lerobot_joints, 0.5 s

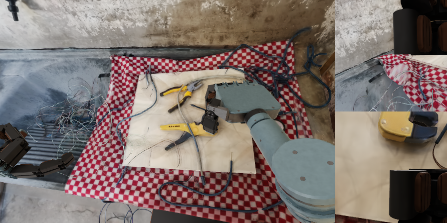R joints -6 107 -31 -62 19 53 117, 482 -34 141, -39 19 -90, -90 13 42, 75, tips -76 -63 116, -94 -151 119, -68 -159 116, -14 -82 62, 5 -92 53. L joints -93 -51 -126 80 -104 -131 -16, 361 428 205, 93 2 -35, 2 -100 -2, 147, tips -81 47 121, -118 210 87, -92 222 82, -12 82 61, 8 92 53. Camera 292 -9 604, 39 21 -90, 16 -97 -16
{"right_j1.pos": -6.3, "right_j2.pos": 107.3, "right_j3.pos": -30.8, "right_j4.pos": -61.6, "right_j5.pos": 19.4, "right_j6.pos": 53.3, "right_j7.pos": 117.3, "right_grip.pos": 51, "right_thumb_x.pos": -76.2, "right_thumb_y.pos": -63.4, "right_thumb_z.pos": 115.6, "right_index_x.pos": -93.7, "right_index_y.pos": -151.2, "right_index_z.pos": 118.8, "right_middle_x.pos": -67.9, "right_middle_y.pos": -158.9, "right_middle_z.pos": 115.9, "right_ring_x.pos": -14.2, "right_ring_y.pos": -81.7, "right_ring_z.pos": 61.6, "right_little_x.pos": 5.4, "right_little_y.pos": -91.9, "right_little_z.pos": 53.0, "left_j1.pos": -93.1, "left_j2.pos": -50.8, "left_j3.pos": -126.2, "left_j4.pos": 79.8, "left_j5.pos": -103.8, "left_j6.pos": -130.9, "left_j7.pos": -16.0, "left_grip.pos": 100, "left_thumb_x.pos": -80.8, "left_thumb_y.pos": 46.9, "left_thumb_z.pos": 120.7, "left_index_x.pos": -118.0, "left_index_y.pos": 210.2, "left_index_z.pos": 86.7, "left_middle_x.pos": -92.4, "left_middle_y.pos": 222.4, "left_middle_z.pos": 82.1, "left_ring_x.pos": -12.1, "left_ring_y.pos": 82.4, "left_ring_z.pos": 61.0, "left_little_x.pos": 8.3, "left_little_y.pos": 91.7, "left_little_z.pos": 52.7}

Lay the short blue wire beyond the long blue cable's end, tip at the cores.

{"right_j1.pos": -6.4, "right_j2.pos": 105.7, "right_j3.pos": -32.0, "right_j4.pos": -52.4, "right_j5.pos": 19.7, "right_j6.pos": 37.1, "right_j7.pos": 112.4, "right_grip.pos": 55, "right_thumb_x.pos": -76.1, "right_thumb_y.pos": -63.5, "right_thumb_z.pos": 115.5, "right_index_x.pos": -93.6, "right_index_y.pos": -150.9, "right_index_z.pos": 118.8, "right_middle_x.pos": -66.5, "right_middle_y.pos": -156.0, "right_middle_z.pos": 116.0, "right_ring_x.pos": -14.2, "right_ring_y.pos": -81.6, "right_ring_z.pos": 61.6, "right_little_x.pos": 5.4, "right_little_y.pos": -91.8, "right_little_z.pos": 52.8, "left_j1.pos": -93.1, "left_j2.pos": -50.8, "left_j3.pos": -126.2, "left_j4.pos": 79.8, "left_j5.pos": -103.8, "left_j6.pos": -130.9, "left_j7.pos": -16.0, "left_grip.pos": 100, "left_thumb_x.pos": -80.8, "left_thumb_y.pos": 46.9, "left_thumb_z.pos": 120.7, "left_index_x.pos": -118.0, "left_index_y.pos": 210.2, "left_index_z.pos": 86.7, "left_middle_x.pos": -92.4, "left_middle_y.pos": 222.4, "left_middle_z.pos": 82.0, "left_ring_x.pos": -12.1, "left_ring_y.pos": 82.4, "left_ring_z.pos": 61.1, "left_little_x.pos": 8.3, "left_little_y.pos": 91.7, "left_little_z.pos": 52.8}
